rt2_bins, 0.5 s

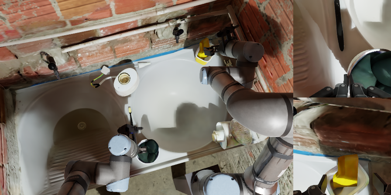R 631 -514 139, 62 12 -78, 20 -98 1, 84. L 241 -1 56, -3 -14 -99, -22 -96 14, 5. Camera 118 -20 1201, 30 -9 -95, -28 -96 0

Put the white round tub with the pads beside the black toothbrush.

0 128 128 128 128 128 128 10 126 131 115 128 128 128 255
